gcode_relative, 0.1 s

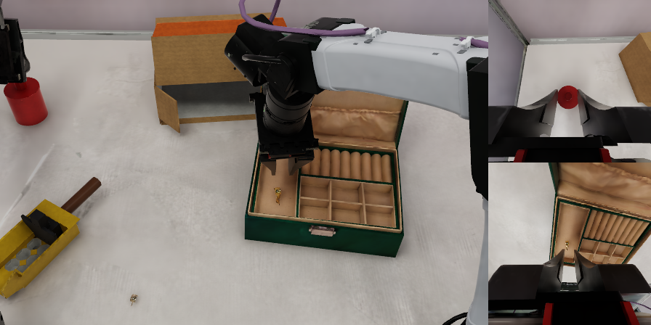R 298 -61 100, 40 2 -92, 11 -99 3, 20. L 510 396 120, 92 -2 -40, -3 -100 0, 39. Camera -246 -5 699, 67 0 -74, 1 -100 1

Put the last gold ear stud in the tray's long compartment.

T1 G91 G1 X-3.4 Y9.9 Z1.4 A0.2 B-0.2 C-0.2 S24.7
T2 G91 G1 X0.0 Y0.0 Z0.0 A0.0 B0.0 C0.0 S40.3
